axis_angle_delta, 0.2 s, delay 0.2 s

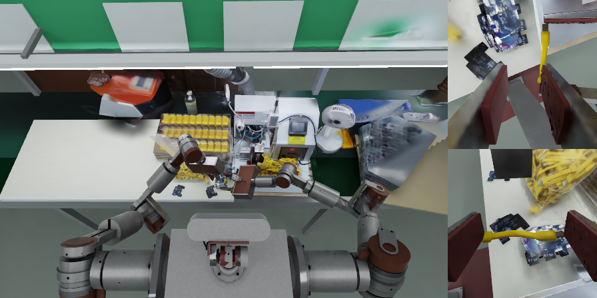R 437 18 101, 22 82 -52, 96 -26 -1, 66. L 444 63 132, -9 -35 -93, -24 -90 37, 24. Camera -91 -1 1302, 51 2 -86, 1 -100 -2

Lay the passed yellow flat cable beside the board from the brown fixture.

right position: -0.1 2.3 -0.1; rotation: -0.46 -0.84 0.30 0.2; gripper: 5.5
left position: 0.0 -0.1 0.0; rotation: 0.89 -0.44 0.08 0.1; gripper: 2.3
